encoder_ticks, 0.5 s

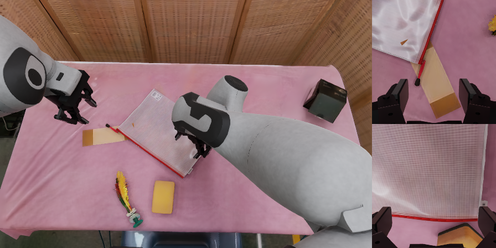R joints 16 20 3 -127 35 132 -12, 449 -9 80, -28 37 -89, -67 -74 -10, 85. L joints 2 1 7 -126 -13 121 75, 504 299 233, -6 -20 -98, -97 23 1, 50. Camera 230 -12 851, 37 1 -93, 4 -100 1
2233,2276,2084,604,2447,3553,1914,85,2076,2054,2132,609,1902,3425,2906,50

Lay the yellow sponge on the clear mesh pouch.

2296,2165,2108,473,2355,3635,1921,85,2065,1881,2099,537,1985,3359,2729,50
